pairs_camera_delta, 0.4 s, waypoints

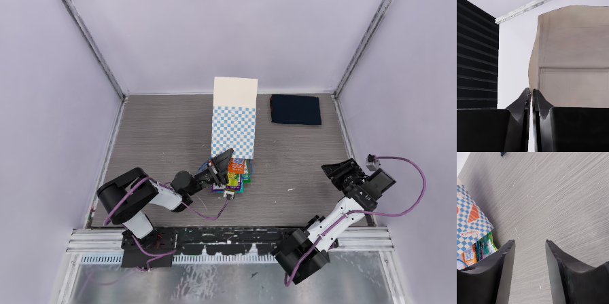R 369 66 876, -7 -53 85, 68 60 43, 35. L 8 3 824, 87 -49 -3, -1 -7 100, 4. Camera 972, -2 -50 -87

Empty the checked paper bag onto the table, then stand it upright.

R: position x=+0 y=+0 z=+0 rotation rx=+0.1 ry=+0.0 rz=-0.1 grip=+1 | L: position x=+59 y=-31 z=+5 rotation rx=+5.5 ry=+5.3 rz=+10.9 grip=-4
